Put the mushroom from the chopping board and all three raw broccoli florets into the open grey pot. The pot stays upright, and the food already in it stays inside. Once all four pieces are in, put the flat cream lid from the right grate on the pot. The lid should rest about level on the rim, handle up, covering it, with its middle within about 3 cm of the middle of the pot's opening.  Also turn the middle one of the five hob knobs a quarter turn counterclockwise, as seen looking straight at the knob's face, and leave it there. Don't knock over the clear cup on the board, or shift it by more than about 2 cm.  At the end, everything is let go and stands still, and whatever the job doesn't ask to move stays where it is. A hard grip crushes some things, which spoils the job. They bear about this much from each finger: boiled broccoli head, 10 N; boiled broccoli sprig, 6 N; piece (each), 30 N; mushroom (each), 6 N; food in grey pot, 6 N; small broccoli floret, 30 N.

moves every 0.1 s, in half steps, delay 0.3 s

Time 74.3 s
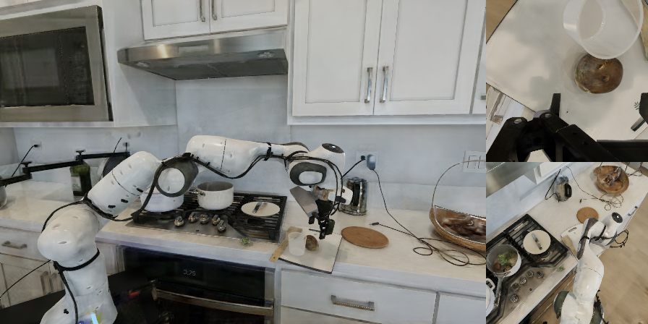C510 R570606458498595530476470592074e451540424

R497496505
R499498502
hold
hold
hold
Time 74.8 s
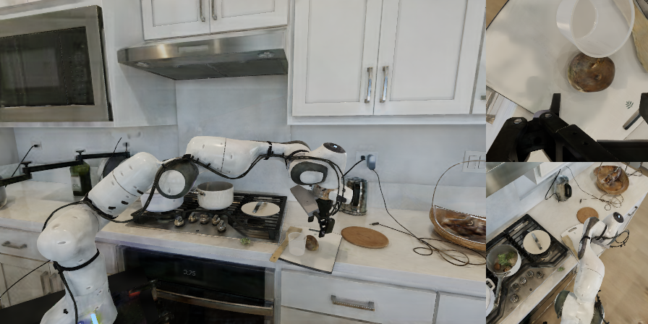C510 R569604460497594533474467591074e452541424

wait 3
R497514505
R496530509499502504500
R495552518497502505500
R494564522498502507500
R496556522497504505500
R499548521
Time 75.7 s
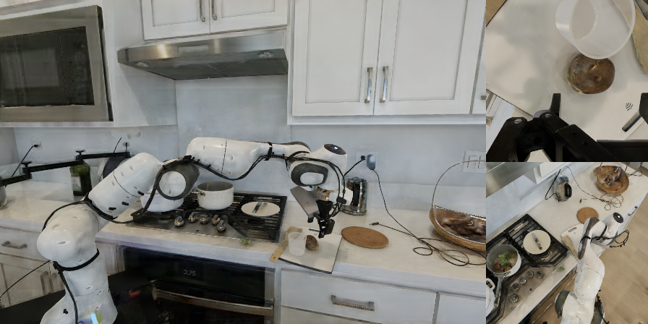C510 R569606460496594534474466590074e452542424

R503540518
R504534515498506499500
R502532514498506499500
R501524510498506499500
R503522510498506499500
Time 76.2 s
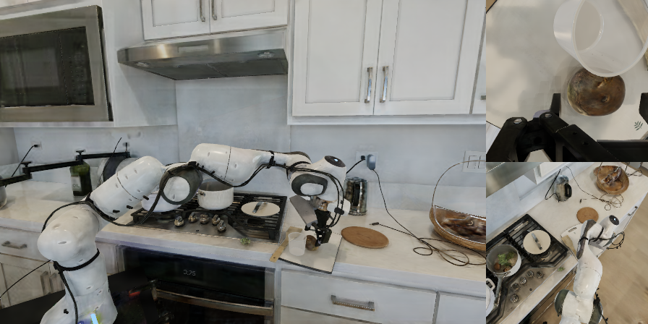C510 R568616464492594533474466590074e454546425

R501520510499506498500
R501520510499506498500
R501522510498506499500
R500524508498506499500
R500518508497506497500
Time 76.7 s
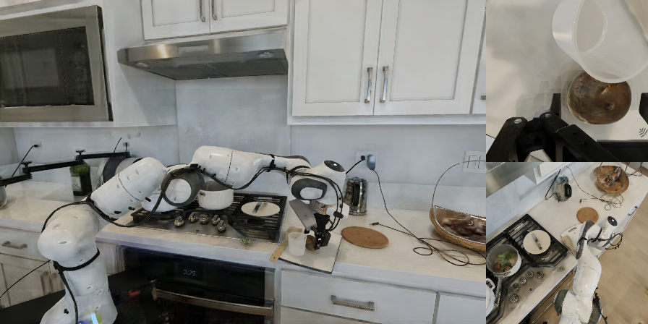C510 R567620465491594533474466590074e454548426

R502514506497506497500
R501508504498506499500
R499504502
R501504502498506499500
R501504502498506499500
